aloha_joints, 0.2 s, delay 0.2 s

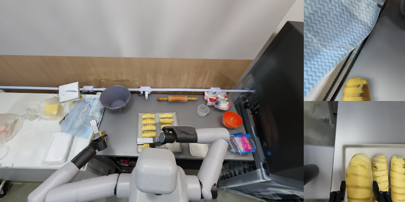R joints 94 33 -86 -126 90 67 -2, 263 63 80, 11 43 -90, 99 5 15, 48. L joints -61 104 76 -133 -131 17 61, 339 452 28, 47 33 -81, 50 -87 -7, 55. Camera -60 29 1018, 62 2 -78, 3 -100 0
[-1.071, 1.821, 1.320, -2.314, -2.281, 0.295, 1.072, 0.78, 1.646, 0.576, -1.506, -2.207, 1.568, 1.169, -0.033, 0.68]

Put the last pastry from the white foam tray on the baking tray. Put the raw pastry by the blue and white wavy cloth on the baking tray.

[-1.100, 1.836, 1.276, -2.324, -2.338, 0.344, 1.100, 0.70, 1.611, 0.576, -1.558, -2.210, 1.491, 1.128, -0.023, 0.60]
